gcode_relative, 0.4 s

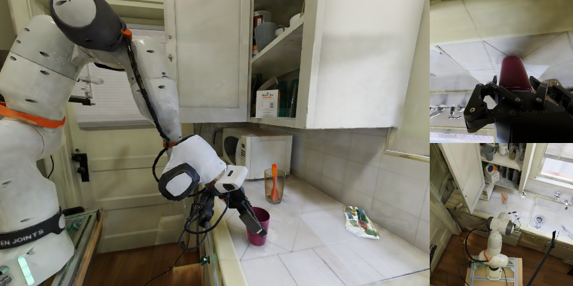R 570 -210 55, 58 -27 -77, 41 91 0, 88. Camera 260 -535 384, 44 88 -18, 90 -44 -1

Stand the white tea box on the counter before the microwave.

G91 G1 X-6.7 Y3.4 Z9.0
